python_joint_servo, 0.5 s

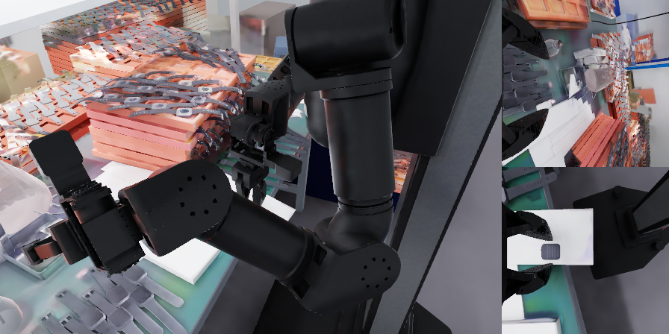R joints -37 -15 89 -107 58 16 92, 203 69 14, 0 1 -100, 27 96 1, 45. L joints 12 16 45 -133 -16 55 -81, 378 434 237, 74 -34 -58, -42 -91 0, 92. Camera -62 728 683, 30 -75 -59, -93 -37 0
right.servo_j([-0.646, -0.269, 1.554, -1.872, 1.013, 0.272, 1.612])
right.gripper.move(0.045)
left.servo_j([0.217, 0.287, 0.789, -2.314, -0.287, 0.960, -1.421])
left.gripper.move(0.092)

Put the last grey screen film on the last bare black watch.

right.servo_j([-0.694, -0.264, 1.602, -1.877, 0.976, 0.313, 1.591])
right.gripper.move(0.028)
